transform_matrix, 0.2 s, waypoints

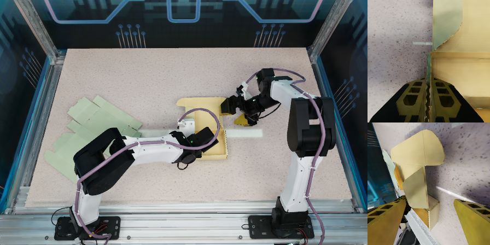R 377 -169 60, -1 70 -71, 1 -71 -70, 86. L 282 -6 29, 57 2 -82, 2 -100 -1, 6. Camera -163 7 951, 50 -1 -86, -1 -100 0
right matrix: 1.000 0.010 -0.006 0.377 0.012 -0.713 0.702 -0.169 0.003 -0.702 -0.713 0.060; gripper: 0.086
left matrix: 0.820 0.022 0.571 0.282 0.014 -1.000 0.018 -0.006 0.572 -0.007 -0.820 0.029; gripper: 0.006

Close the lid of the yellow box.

right matrix: 1.000 0.014 -0.003 0.375 0.011 -0.655 0.756 -0.148 0.009 -0.755 -0.655 0.061; gripper: 0.085
left matrix: 0.817 0.030 0.575 0.281 0.021 -1.000 0.023 -0.006 0.576 -0.007 -0.817 0.029; gripper: 0.004
